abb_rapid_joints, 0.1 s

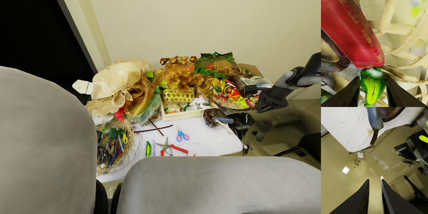R joints -107 66 -116 -87 36 24 -57, 390 -408 214, -1 1 -100, 89 -46 -1, 16. L joints -62 81 -95 -97 -100 -29 -9, 326 424 36, 21 13 -97, 16 97 16, 34. Torso joints 539. Base. Camera 63 61 574, 69 0 -72, 0 -100 0
T_ROB_R: MoveAbsJ [-107.0,66.2,-115.5,-86.6,35.7,24.4,-57.4], vmax, fine, tool0;
T_ROB_R: g_MoveTo 16.3;
T_ROB_L: MoveAbsJ [-62.4,80.6,-94.9,-97.3,-100.2,-29.5,-8.8], vmax, fine, tool0;
T_ROB_L: g_MoveTo 34.0;
Set_torso [539.0];
Set_base [0.0,0.0,0.0];

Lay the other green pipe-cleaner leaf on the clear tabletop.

T_ROB_R: g_MoveTo 17.0;
T_ROB_L: MoveAbsJ [-64.6,82.4,-95.2,-99.9,-100.2,-30.9,-8.8], vmax, fine, tool0;
T_ROB_L: g_MoveTo 0.3;
